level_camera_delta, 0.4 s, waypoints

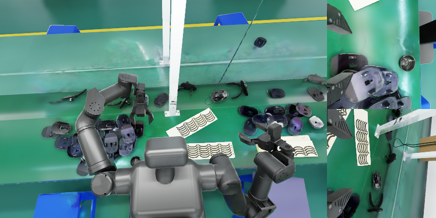R 431 970 394, -36 59 72, 90 2 43, 108. L -146 1110 480, 1 95 -32, -100 0 -3, 85. Camera 1226, -1 89 46, 100 1 0

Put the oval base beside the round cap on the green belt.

L495517498500501500460
